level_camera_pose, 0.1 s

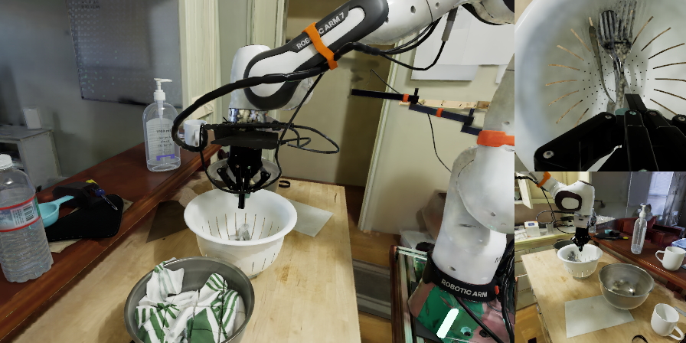R -21 335 614, -3 98 -20, -99 -1 14, 3. Camera 511, 2 38 92, 100 -5 0
R495584403497598480401499514003

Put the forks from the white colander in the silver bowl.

R495591404497597477401500513031
